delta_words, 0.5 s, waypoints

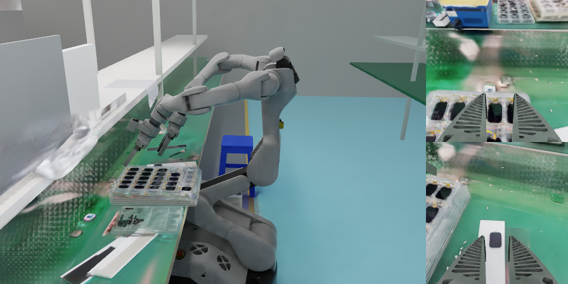R -288 747 1898, -49 87 -10, -21 0 98, 49. L -414 710 1679, -58 82 3, 5 -1 100, 56. Base. Camera 833, 0 34 94, 100 0 0

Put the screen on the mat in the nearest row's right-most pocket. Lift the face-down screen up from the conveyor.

R left 12 down 32 near 6 ccw 1 tipright 1 open 1 L left 65 down 55 away 30 tipnear 1 tipright 1 open 1 B500500500
